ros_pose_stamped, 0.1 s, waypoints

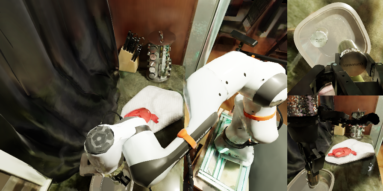R 378 531 197, 2 2 -100, -100 9 -1, 44. Camera 207 598 880, 35 -53 -78, -84 -55 0
pose: {position: {x: 0.3784, y: 0.5308, z: 0.1968}, orientation: {x: -0.674, y: 0.738, z: 0.001, w: 0.011}}
gripper: {position: 0.0437}

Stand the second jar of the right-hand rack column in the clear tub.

pose: {position: {x: 0.3758, y: 0.5362, z: 0.1901}, orientation: {x: -0.670, y: 0.742, z: -0.001, w: 0.000}}
gripper: {position: 0.0032}
